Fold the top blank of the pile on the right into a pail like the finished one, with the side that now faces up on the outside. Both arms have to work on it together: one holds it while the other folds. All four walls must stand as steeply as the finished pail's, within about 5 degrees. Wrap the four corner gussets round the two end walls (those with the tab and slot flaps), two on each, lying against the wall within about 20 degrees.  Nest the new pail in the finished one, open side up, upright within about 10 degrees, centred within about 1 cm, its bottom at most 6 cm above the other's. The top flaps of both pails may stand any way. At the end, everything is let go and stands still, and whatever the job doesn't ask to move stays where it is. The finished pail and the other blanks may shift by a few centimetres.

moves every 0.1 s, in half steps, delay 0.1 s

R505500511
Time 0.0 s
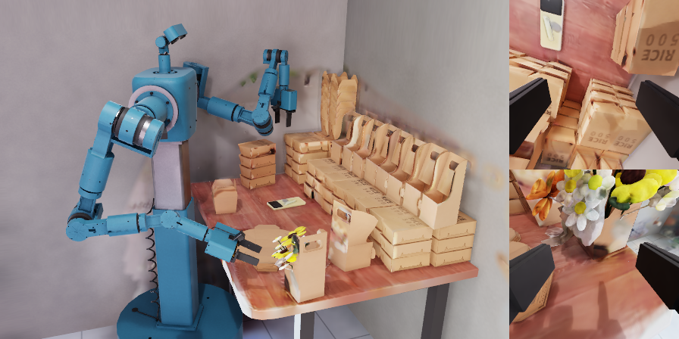C520 R501693588592537489488499401073e357675604 L532639792500600500442500581073e506623757

R508496517
R510494521498500502500e512504481
R510494521e514506466
R510494521
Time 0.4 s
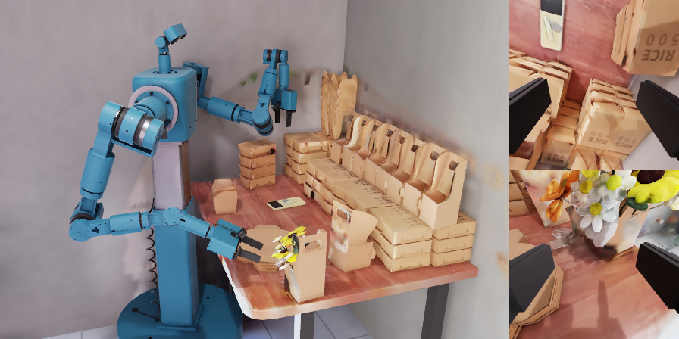C520 R503693593592538489488500401073e358676604 L532639792500600500442500581073e506623757

R510496521498498502500
R510496521e517508488
R510496519
R510496521
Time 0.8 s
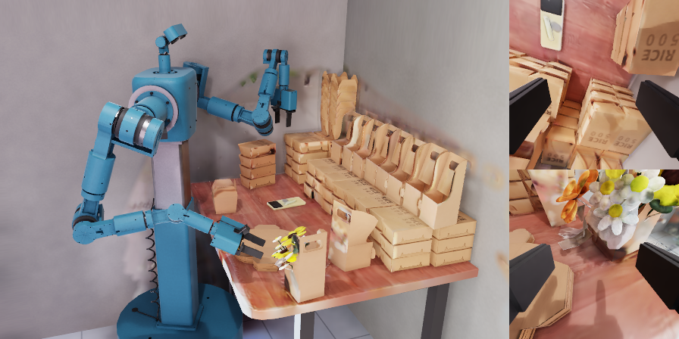C520 R505693598591539490489500401073e361677603 L532639792500600500442500581073e506623757

R510494521498500502500
R510494521e519508492
R510496521e517508492
R510496519498498500500
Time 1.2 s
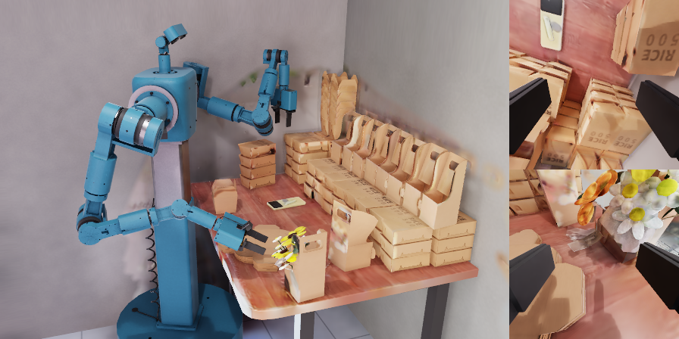C520 R507692604591540490489500401073e365679604 L532639792500600500442500581073e506623757

R510496519
R510494519498500502500
R508494521
R506494521498498502500
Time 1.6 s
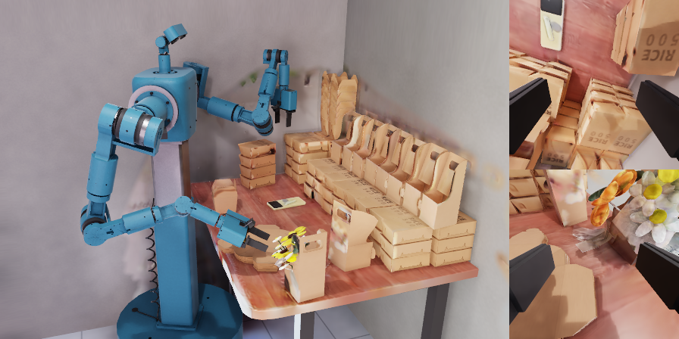C520 R509692609590542491490499400073e368680606 L532639792500600500442500581073e506623757

R506496521e518506498
R506494521498500502500
R506494521
R508494519500498502500
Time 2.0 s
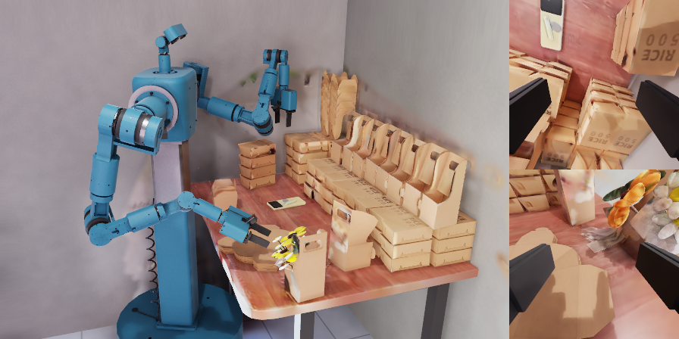C520 R510692615590544492491499400073e371682608 L532639792500600500442500581073e506623757

R504496520e519506494
R502494520498500502500
R500496520498498504500
R502494522498498504500
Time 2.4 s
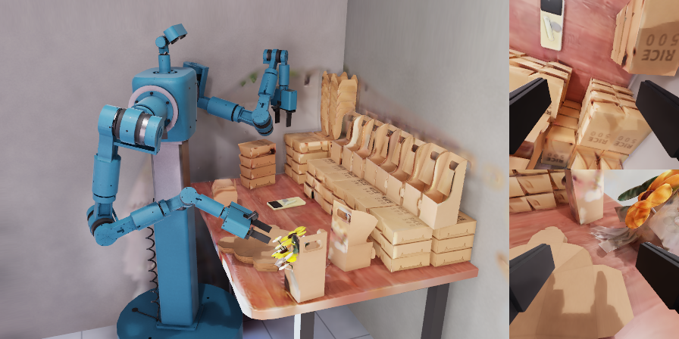C520 R511692621588546493492500400073e375683610 L532639792500600500442500581073e506623757

R502494522
R502494522498500502500e521506492
R500496520498498504500e526508483
R502494520498498504500
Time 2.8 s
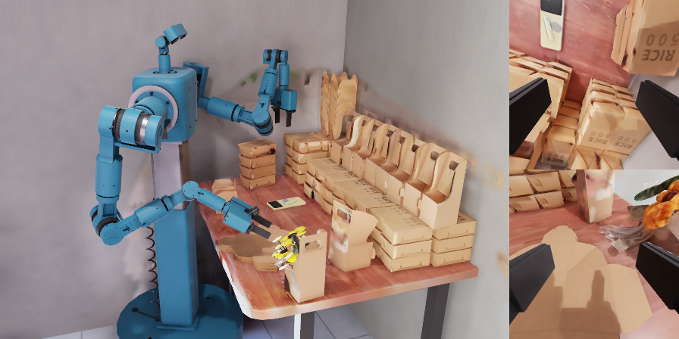C520 R512691627587549494493500400073e379684613 L532639792500600500442500581073e506623757

R504496520498500504500
R504494522498498502500
R502496522500498504500e527506491
R502496522e533508488
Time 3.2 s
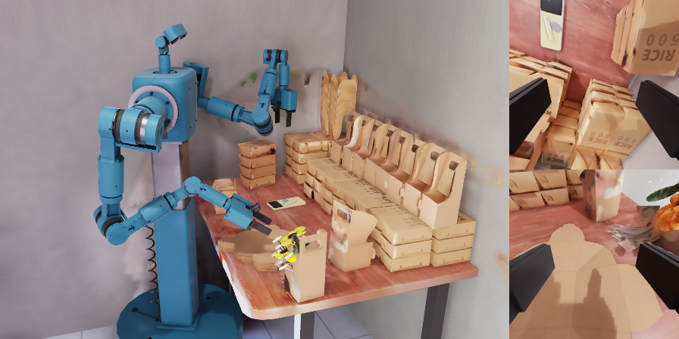C520 R512690633586552496495500400073e383684614 L532639792500600500442500581073e506623757

R504492522498498502500
R504496516
R513500511498498504500
R519502510499498506500e551508488
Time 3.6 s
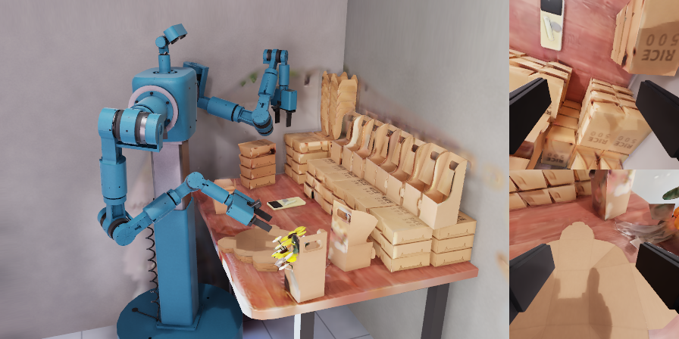C520 R513690638584554497497500400073e388686615 L532639792500600500442500581073e506623757

R523500508498498504500e556508482
R525500507498498504500
R525500507499498506500
R523502508499498506500e553504488
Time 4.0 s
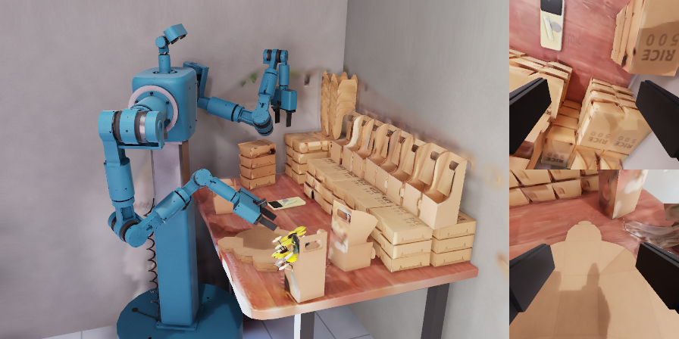C520 R518691642581558499499500400073e398687614 L532639792500600500442500581073e506623757

R521500506498500504500e550502480
R514498500
R512500499498500502500
R514502500498498504500
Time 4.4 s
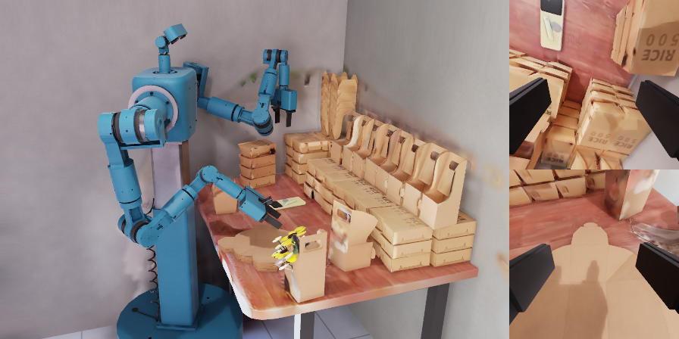C520 R521691645579561500500501400073e407687614 L532639792500600500442500581073e506623757

R516500502498498504500e534500484
R514500500e534500482
R512498499498500500500
R510502497498500502500
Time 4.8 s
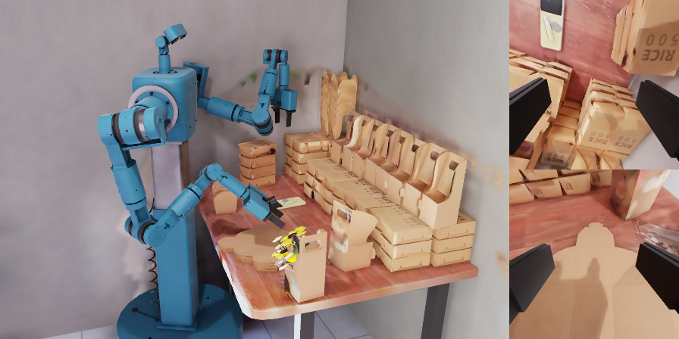C520 R524691647578563502502501400073e413687613 L532639792500600500442500581073e506623757

R510500497
R510500497500500502500
R508502497e526498483
R508500495e526498479
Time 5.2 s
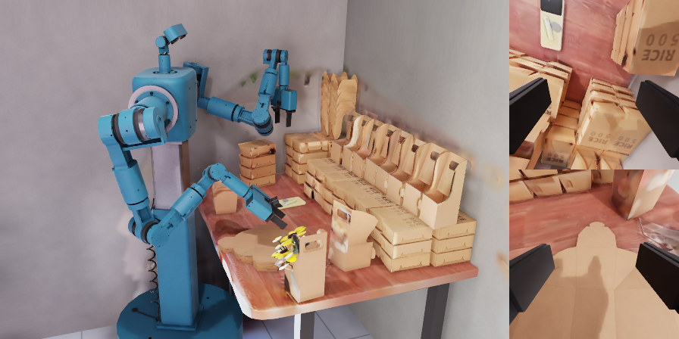C520 R526692648576564503502502400073e415687613 L532639792500600500442500581073e506623757

R507498493496500502500
R505500493
R508498495
R506500495
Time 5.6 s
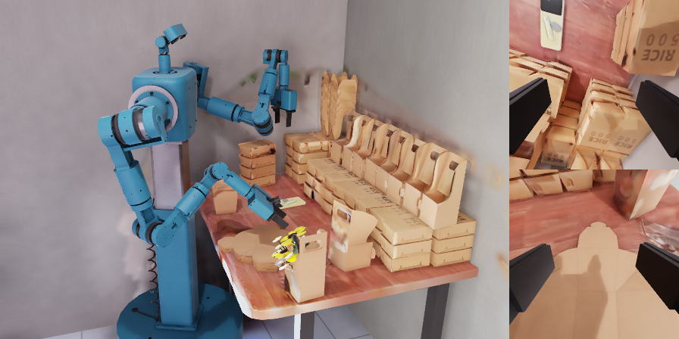C520 R527692648575566502503501400073e419686612 L532639792500600500442500581073e506623757

R504500496e514498484
R505500493498500502500e518498482
R505500493
R505498493
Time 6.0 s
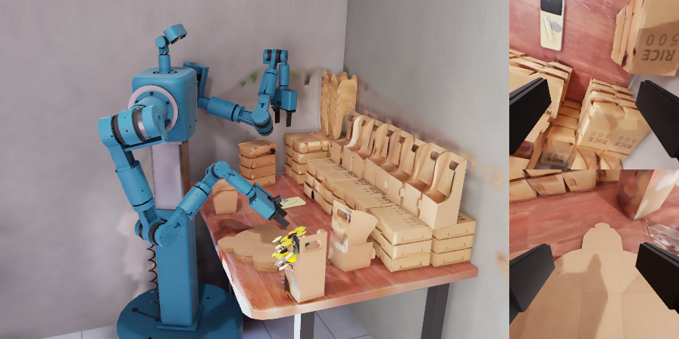C520 R528692650575566504503502400073e422686611 L532639792500600500442500581073e506623757

R505500493
R505500493
R503500494e514498484
R503500494500500502500e518496482
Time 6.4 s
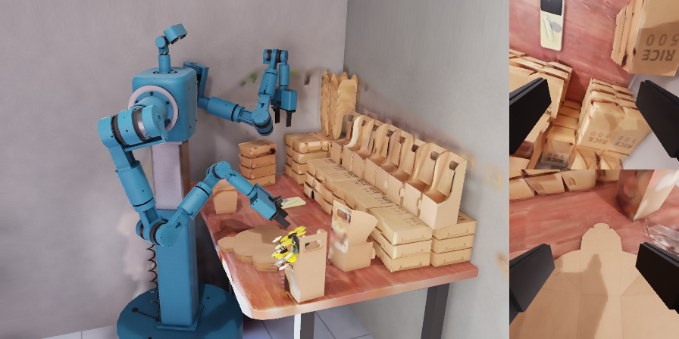C520 R529692650575566503503501400073e423686611 L532639792500600500442500581073e506623757

R505500491
R505498491
R503500492
R501500492
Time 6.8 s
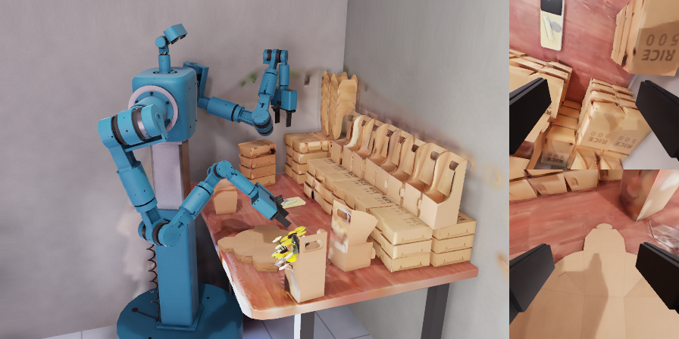C520 R529692651574567504504502400073e425685610 L532639792500600500442500581073e506623757

R501500492
R501498492
R501498492
R501500494
R502500496
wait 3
R510504497498500500466
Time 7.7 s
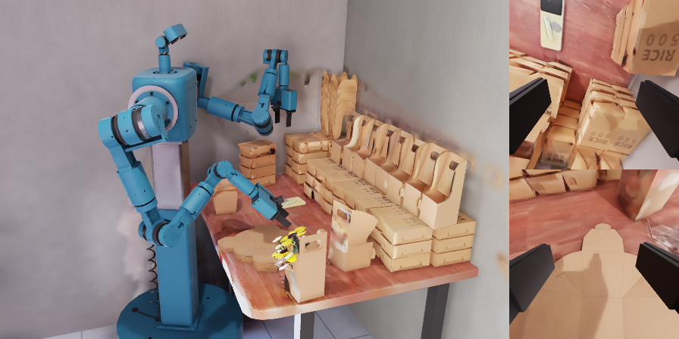C520 R529693650574567504504502400073e425685609 L532639792500600500442500581073e506623757

R522508496500500500466
R526510495500500500478
R526510495500500500493
R526508495
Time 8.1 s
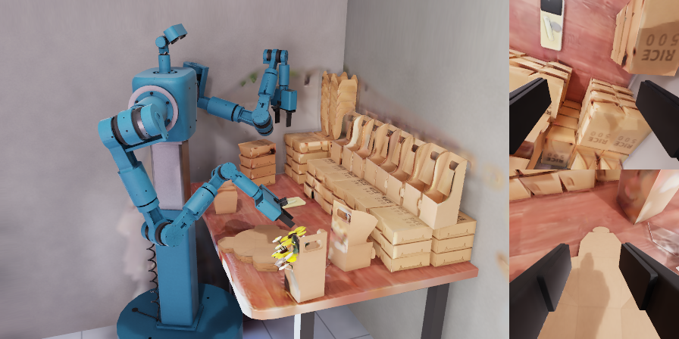C520 R534694649574567503504501400042e428685608 L532639792500600500442500581073e506623757

R525510493
R518506496e519494486
R518506496e520494484
R524508495
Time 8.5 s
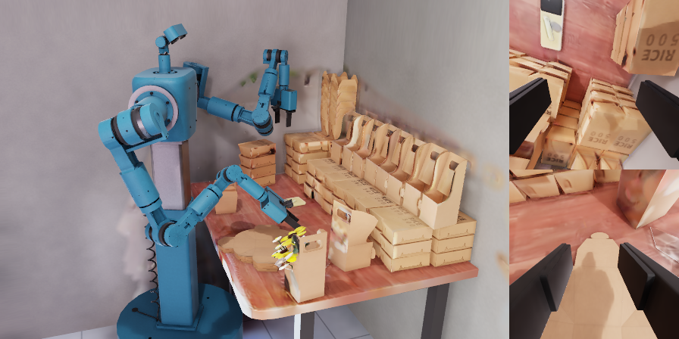C520 R538696648574567504503502400040e431684606 L532639792500600500442500581073e506623757

R526510495
R526510495
R524510495
R524510495
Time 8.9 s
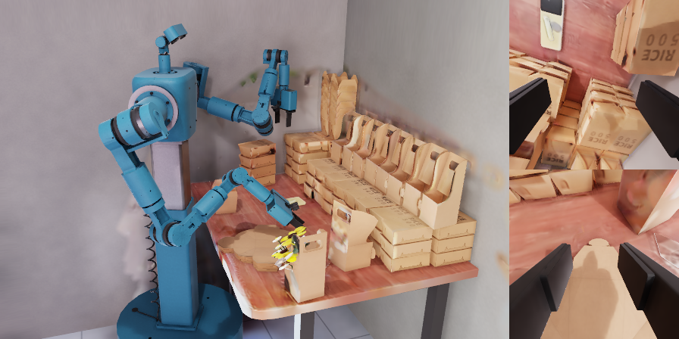C520 R544698648574567504504501400040e434683605 L532639792500600500442500581073e506623757

R518506496
R518508496
R520510498
R520510496
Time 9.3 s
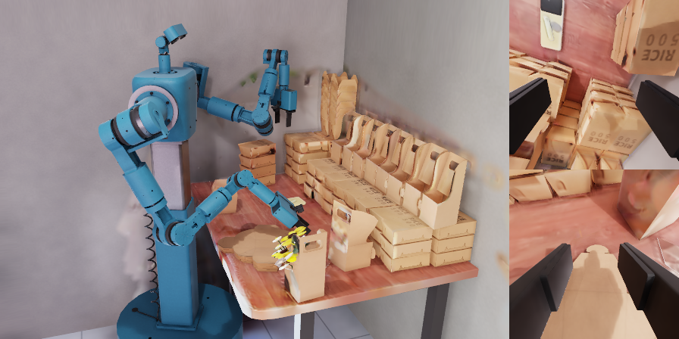C520 R548700647574567504504501400040e437682604 L532639792500600500442500581073e506623757

R518508496
R516508496
R516508498
R514506498e515494490
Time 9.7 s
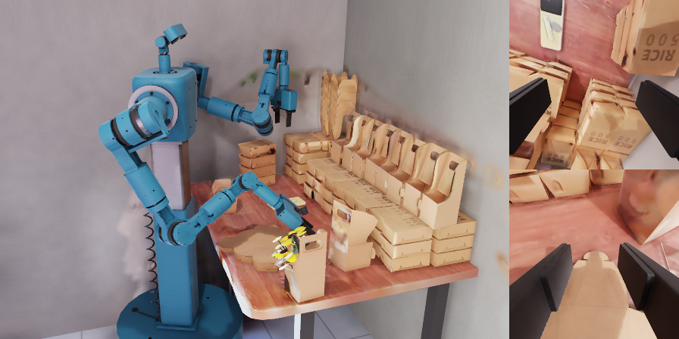C520 R552702647574567504504501400040e439681604 L532639792500600500442500581073e506623757

R510504499e513494491
R510504497
R508506499
R508508499
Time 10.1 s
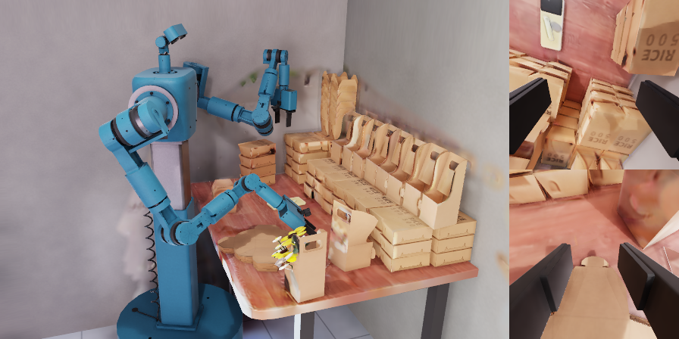C520 R554703646574567504503501400040e441680603 L532639792500600500442500581073e506623757

R508506499
R506504499
R506504499
R506504501
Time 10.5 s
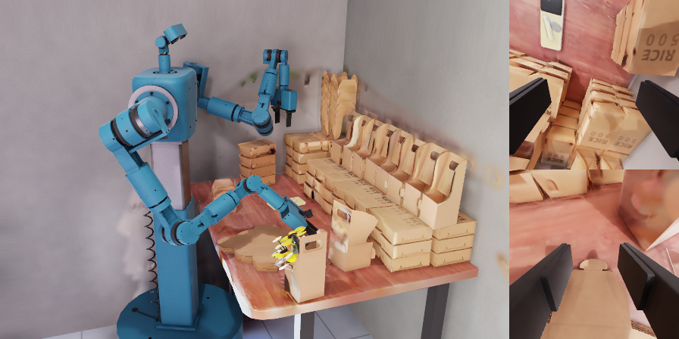C520 R556704646574567503504501400040e442680603 L532639792500600500442500581073e506623757

R504504500
R504504500
R504504500
R504502500
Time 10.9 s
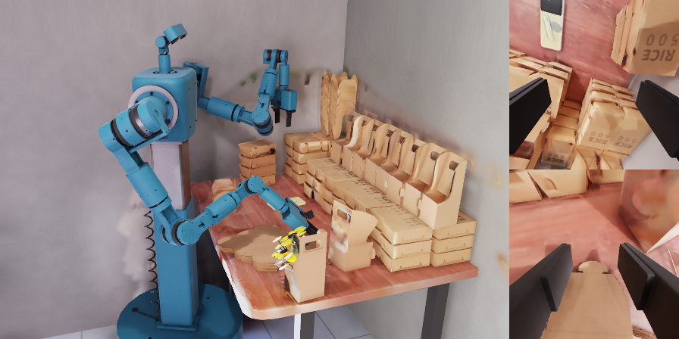C520 R557705646574567503503501400040e442680603 L532639792500600500442500581073e506623757

R504502500
R504502500
R504504500
R504504502
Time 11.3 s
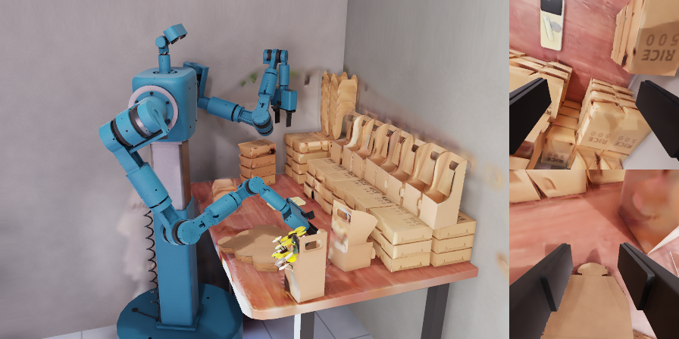C520 R557706646574567503504501400040e443680602 L532639792500600500442500581073e506623757

R504502500
R502502500
R504504500
R504504500
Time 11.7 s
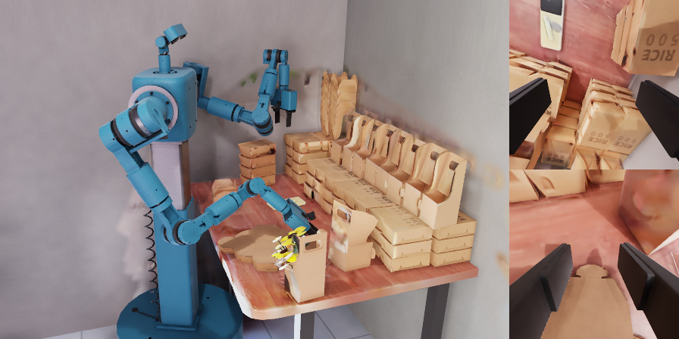C520 R558707645574567503503501400040e443680602 L532639792500600500442500581073e506623757

hold
hold
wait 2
R502510502
R504520502
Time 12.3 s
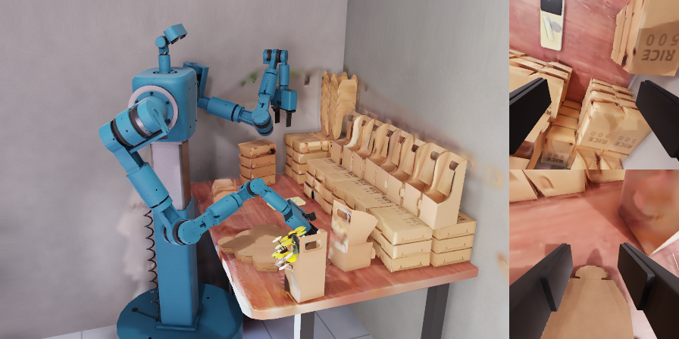C520 R559707645574567503503501400040e443680602 L532639792500600500442500581073e506623757

R502524502
R502526502
R502522502
R500518500
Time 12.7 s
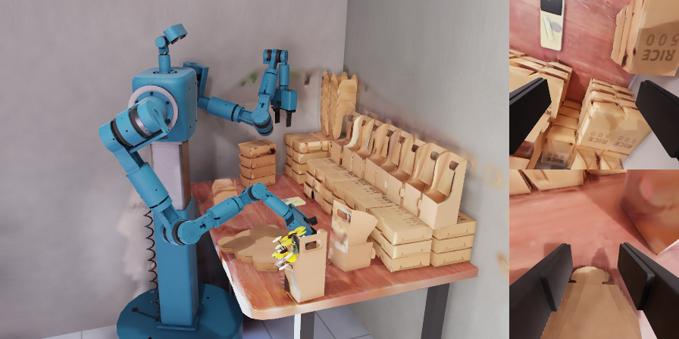C520 R560712645574567503503501400040e443680603 L532639792500600500442500581073e506623757

R498512500
R496506500
R492504501
R488502501
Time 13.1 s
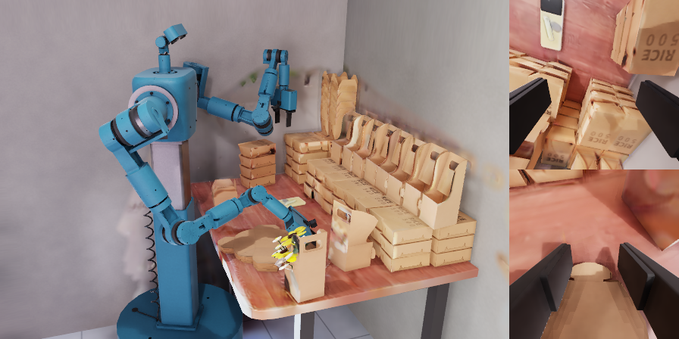C520 R560714645574567503503501400040e442680603 L532639792500600500442500581073e506623757

R486500500
R482498500
R480498500
R482500500
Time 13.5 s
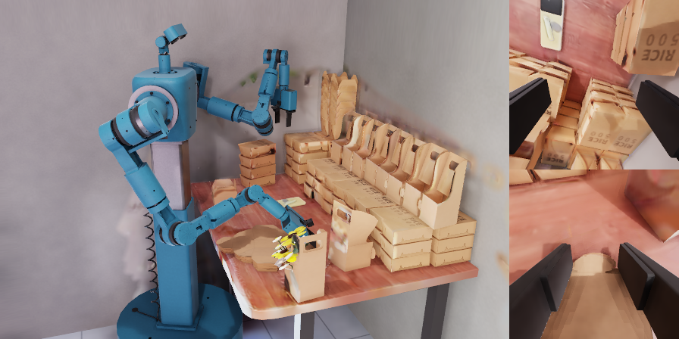C520 R556713647574567504503502400040e439681603 L532639792500600500442500581073e506623757

R482500500
R482500500
R488500501
R490500501
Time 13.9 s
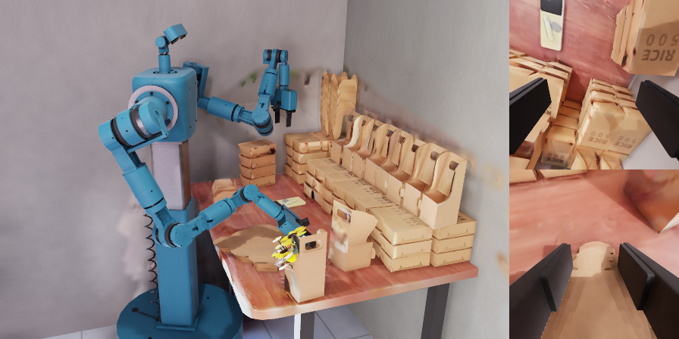C520 R553713647574567504503502400040e436682602 L532639792500600500442500581073e506623757

R486500500
R488500499
R488496499
R486492500
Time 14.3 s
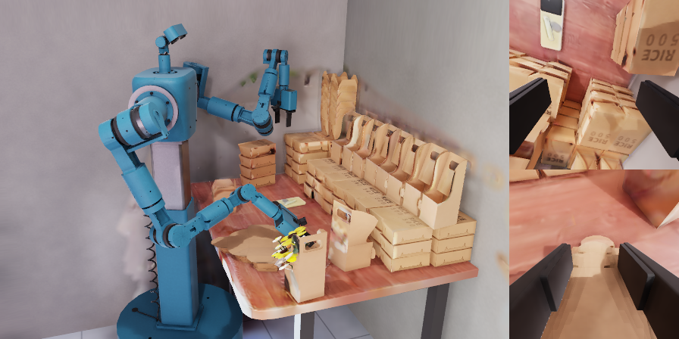C520 R550712647574567504503502400040e435683602 L532639792500600500442500581073e506623757

R490484501
R498476500
R502472500
R500484500
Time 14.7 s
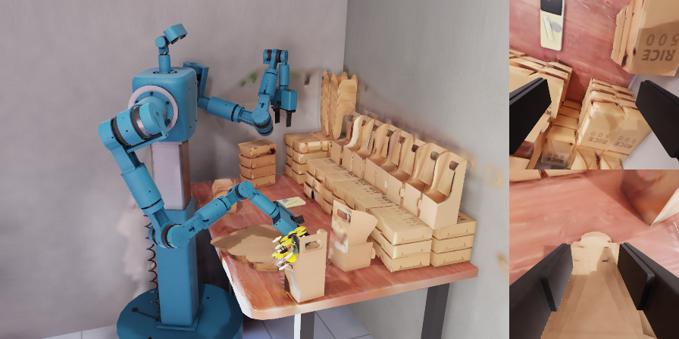C520 R548710646574567503503501400040e434683602 L532639792500600500442500581073e506623757

R500496502
hold
hold
hold
R488496499504502500477
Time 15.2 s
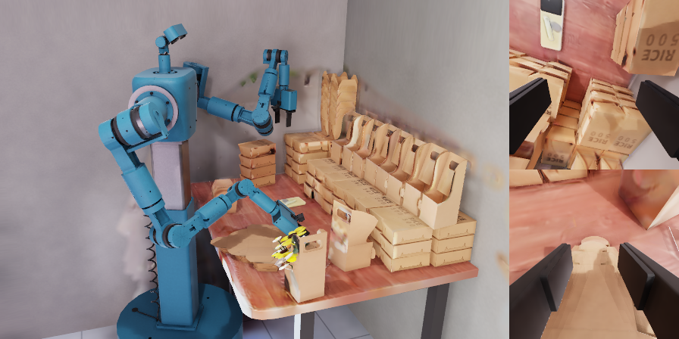C520 R548708646574567503503501400040e434683602 L532639792500600500442500581073e506623757

R478492500508502497477
R474494503510502497489
R472494503510504499500
R472494501510504499500
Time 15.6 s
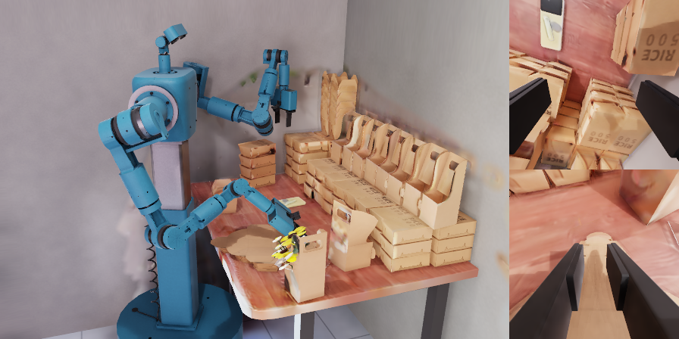C520 R544706647575566506502507400019e430684602 L532639792500600500442500581073e506623757

R474492503510502497500
R482496500508502497500
R480496500508502499500
R474492501508502499500
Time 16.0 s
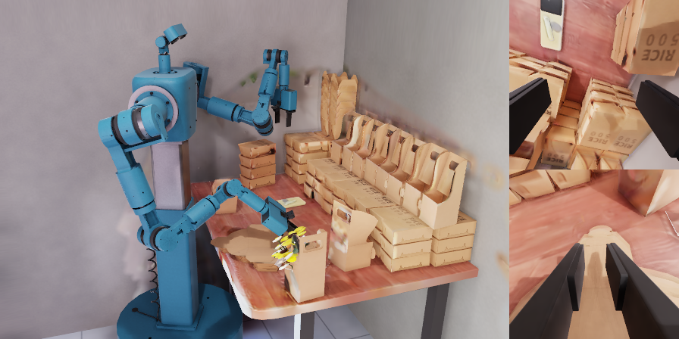C520 R539705648576564509500514401018e424685601 L532639792500600500442500581073e506623757

R474492503510504497500
R474494503510504497500
R472494501510502499500
R474492501510502499500
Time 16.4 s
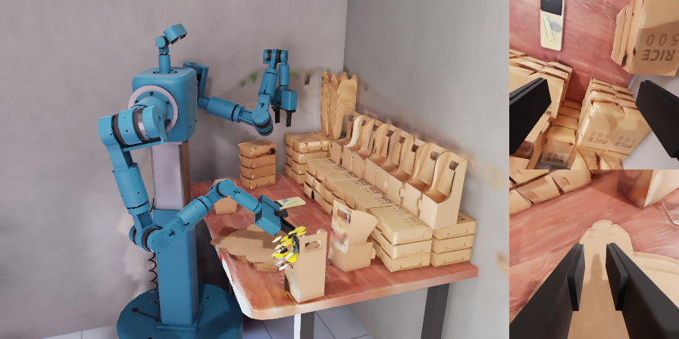C520 R534703648578562512498521402018e417687601 L532639792500600500442500581073e506623757

R482496500508502497500
R480496502508502497500e467502510
R474494501510504499500e463502512
R472494503510504499500
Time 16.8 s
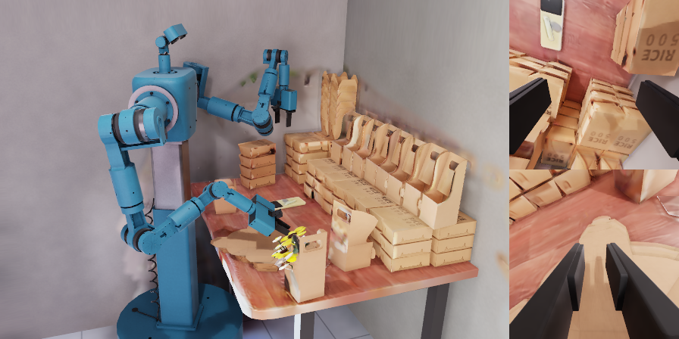C520 R529702647579560514496527404018e410687601 L532639792500600500442500581073e506623757

R474492503510502497500
R474492501510502497500
R472494501510504499500
R480496502508504499500
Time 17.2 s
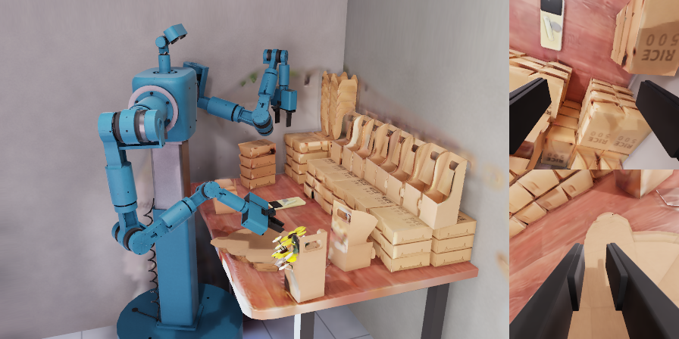C520 R523699648581557517495535407018e402687602 L532639792500600500442500581073e506623757

R480496502508502499500
R474494501510502499500
R472494501510502497500
R474492503508504497500e455494515
